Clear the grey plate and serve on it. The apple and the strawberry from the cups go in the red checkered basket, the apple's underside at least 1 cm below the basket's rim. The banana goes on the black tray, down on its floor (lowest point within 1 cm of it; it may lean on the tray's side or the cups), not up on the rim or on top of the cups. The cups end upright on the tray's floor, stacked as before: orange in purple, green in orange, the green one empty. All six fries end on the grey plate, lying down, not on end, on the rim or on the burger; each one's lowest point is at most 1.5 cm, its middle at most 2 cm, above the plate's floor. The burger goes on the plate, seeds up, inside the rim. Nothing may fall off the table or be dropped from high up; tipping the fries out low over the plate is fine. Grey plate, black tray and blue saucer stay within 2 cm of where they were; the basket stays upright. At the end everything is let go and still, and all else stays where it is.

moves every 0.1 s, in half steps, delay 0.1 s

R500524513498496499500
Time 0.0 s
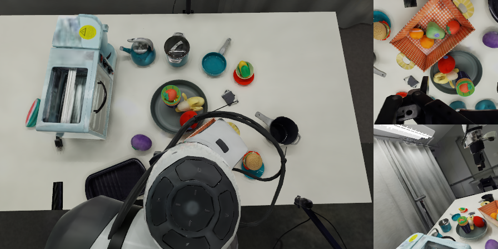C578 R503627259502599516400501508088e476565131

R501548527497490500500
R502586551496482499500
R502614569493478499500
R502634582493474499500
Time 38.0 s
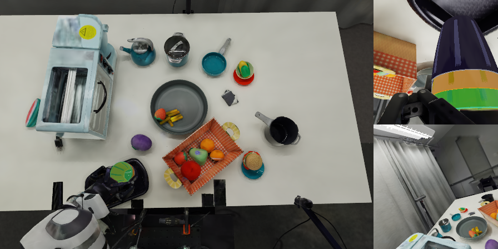C578 R448698250544572554416510554079e471561161

R505552473515522510490
R507556488507512501490
R508558494503506497490
R506540499
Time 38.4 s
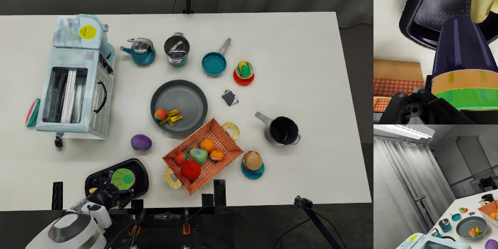C578 R447705245544572554423499564079e468562164

R503522505
R502508510
R502500510
R504496508502500494514
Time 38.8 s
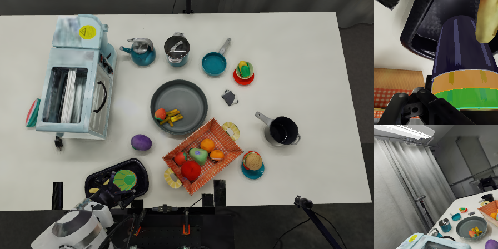C578 R447710245544572553424499565079e465563169

R505496507502500494509
R506498505501500496509
R505500504500500497505
R504502501
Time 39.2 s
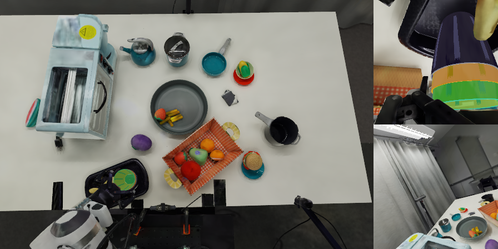C578 R447709246545571554424499565088e465563169

R504502501
hold
hold
hold
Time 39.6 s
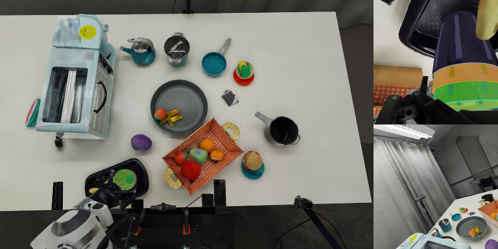C578 R448709246546570554424500565088e465563169

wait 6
R495468496
R492438494
R491390495499502504500
R491350498498504506500
R515374538490510518482
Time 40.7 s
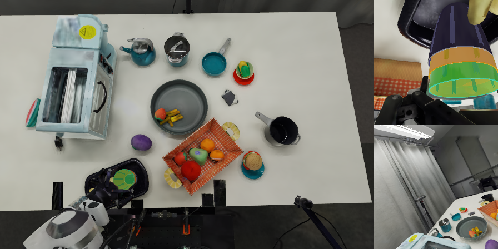C578 R446702247546572552424502565088e468562164

R538412576483516530482
R560474610474522538484
R566522633468526544494
R563552646464526546500
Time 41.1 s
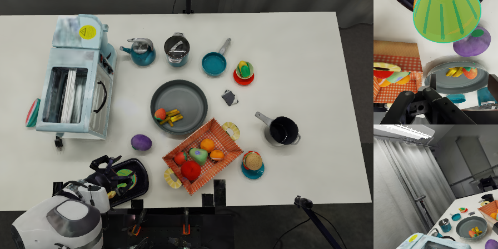C578 R452688259540580543429498570069e476561156

R555570656464526546500
R549574663464524543500
R546574669468524541500
R544572672469524540500
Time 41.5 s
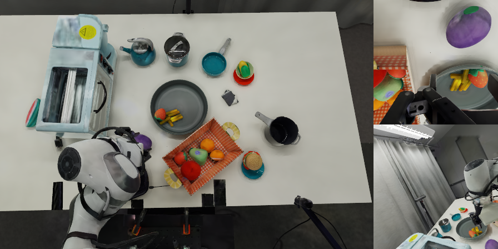C578 R465696281522596519441497581069e473565177

R544568672469524540500
R541560651472520534500
R529550631476516529500
R507534589483510520500
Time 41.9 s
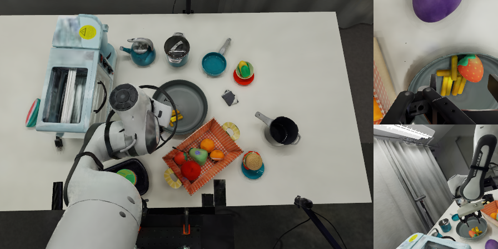C578 R473703300508600506450499587069e471573197

R489518554491506514500
R478506526495504509500
R475496511496504507500
R479492503498504506500
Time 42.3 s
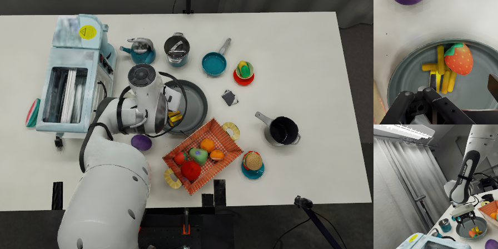C578 R475708309503600501452500588069e471580207

R484490500498504506500
R490494499
R494496498
R497498497
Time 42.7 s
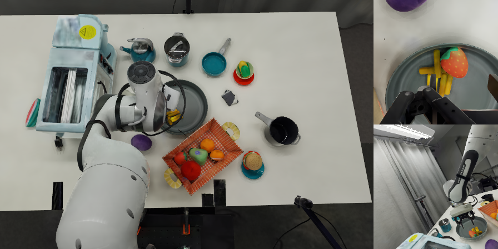C578 R474707310501600500453500588069e471580207

hold
hold
hold
R501518498500488500493
R504538498500478500493
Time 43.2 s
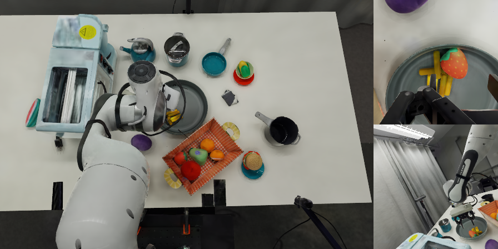C578 R473707309500600500453500588069e471580208

R504564498500478500494
R507586501500482500500
R506586505503490500500
R506578508506494499500
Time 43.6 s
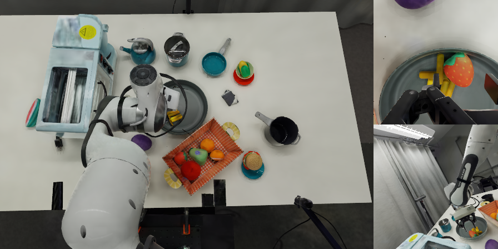C578 R473716308500600497444502583062e471583211

R504552511
R503528513
R503510513
R503502513
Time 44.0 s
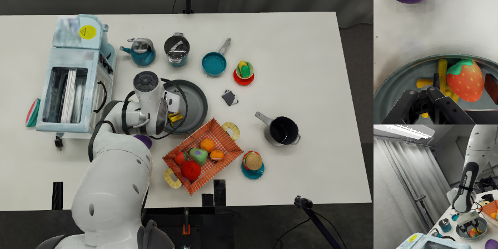C578 R474722308501600498443502582062e471586214

R504502511504500501460
R502504510504500501460
R504504508504500501460
R502504504503500500460
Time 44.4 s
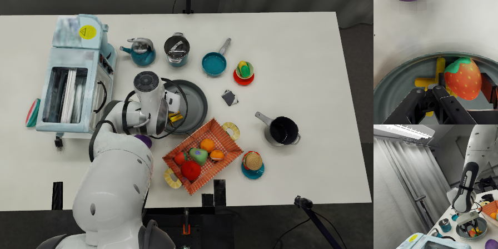C578 R474722309500600499443501582045e471586214

R502506501500500500460
R498506499500500500465
R498486499500500500465
R498466499500500500465
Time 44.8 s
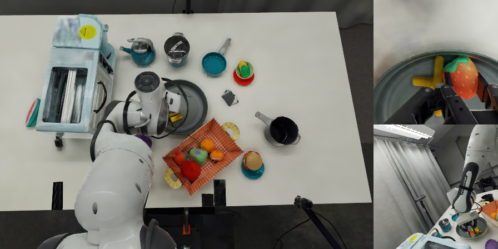C578 R474722309500600500443500582034e471586214

R501440498
R500418497
R501410490
R502410486
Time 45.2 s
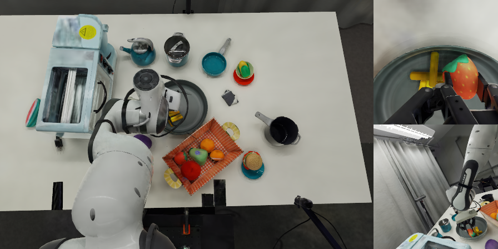C578 R474717311500600502443498582034e471585212

R504434483
R505458481494500498490
R507478480494500498490
R508488481494500498490
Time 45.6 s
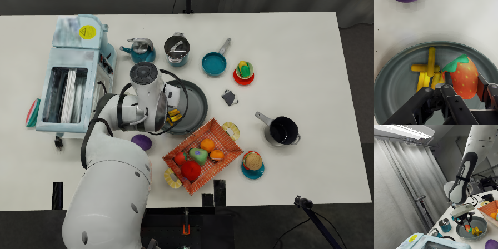C578 R473708312499600502443497582034e472581209

R508490481494500498490
R508490481494500498490
R507490485
R506488490
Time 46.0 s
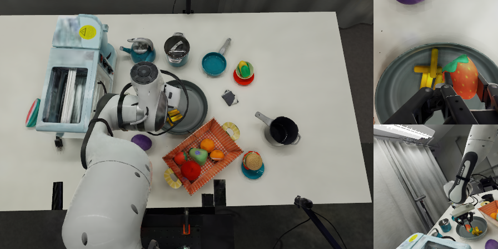C578 R473708310499600501443499582034e472581208

R504490493
R502494494
R501500496
hold
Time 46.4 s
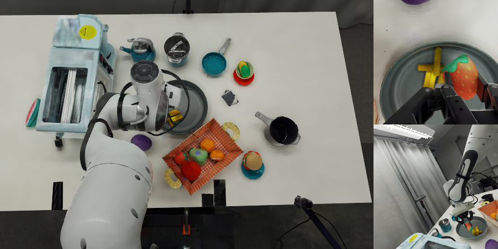C578 R474707310499600500443500582034e472580207

hold
hold
hold
R499500504
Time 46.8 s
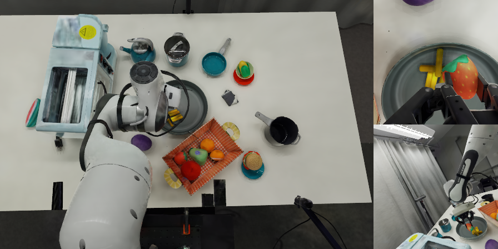C578 R474707309500600499442500582034e472580207

R499500504
R499500504
R499500504
R499500504
R513478497
R525456492501498498490
R565446469501492498490
R600446443500488500490
R629454420496482502490
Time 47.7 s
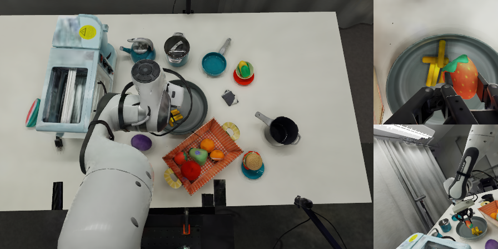C578 R479702309501600501442500581034e473578205

R644458409496480502490
R646460406497478503490
R641462406497478503490
R634462409497476503490
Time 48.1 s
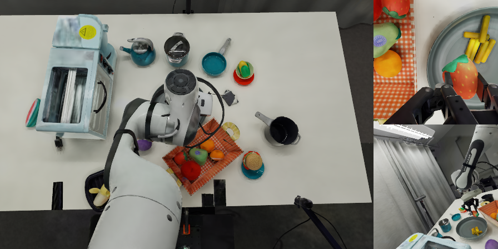C578 R502696298502600501436501577034e479572196

R633464410497476503490
R627488413497476503490
R626512418497476503490
R595558436497480503490
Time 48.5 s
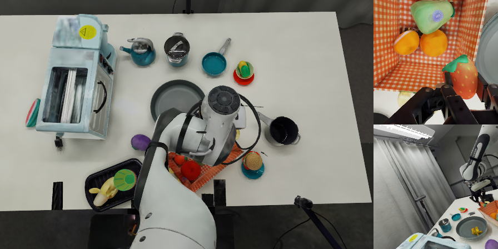C578 R524692286501600500429501570034e484569189

R567596457500484503490
R531602484503490503490
R509600502503494503490
R501582511
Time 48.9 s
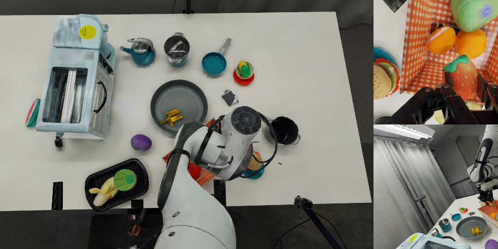C578 R535703277502600499425502566034e487570191

R499568517503496503490
R499544517505496504490
R500526516505498504490
R502514517505498504522
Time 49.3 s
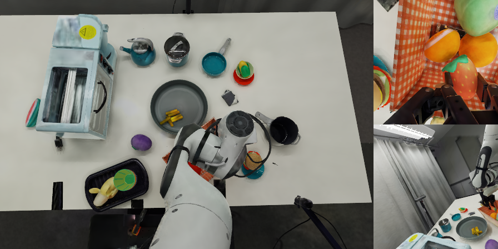C578 R534712276502600498424503565034e488573196

R503508515505498504522
R503506515505498504522
R503506515505498504517
R503506513503498505507
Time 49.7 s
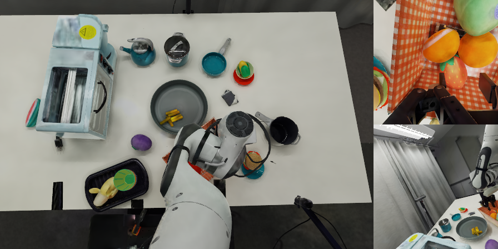C578 R534712277502600499424502565052e488574197

R504506511
R504506508
R502504504
hold
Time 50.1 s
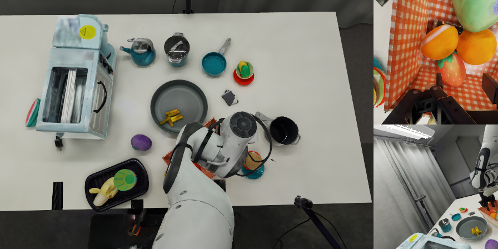C578 R535713278500600500424500565056e489574198

hold
hold
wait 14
R501472498
R503446497500498500500
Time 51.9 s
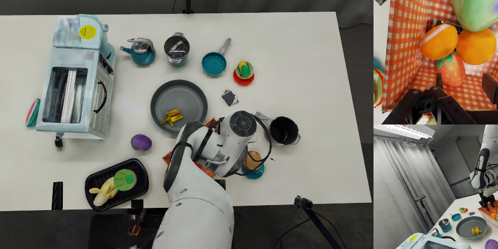C578 R535713279499600500423500564056e489574198

R519426490500482497532
R533414483500466497532
R554434470500446497530
R570460460500432497520
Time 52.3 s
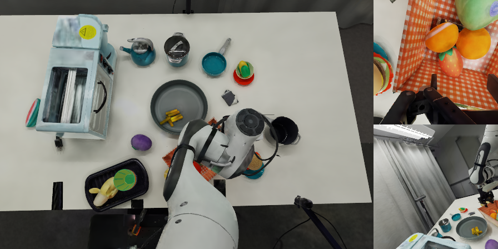C578 R536703278498600501418498557072e489572193

R584484453498422496512
R589500449497416495500
R589504452497412495500
R587504455497410495500
